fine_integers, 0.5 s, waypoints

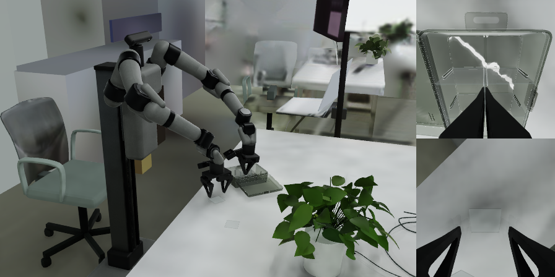R 416 -192 35, 1 0 -100, 58 81 0, 67. L 479 19 42, -7 -5 -100, -68 73 1, 1. Camera 904 -1660 829, -32 88 -34, 94 34 0
41626,-19157,3462,9636,29851,46,6742,47867,1932,4223,11241,-28493,311,81

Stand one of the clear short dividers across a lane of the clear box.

41627,-19155,3467,9636,29853,45,6830,47819,1905,4208,11238,-28486,307,1752
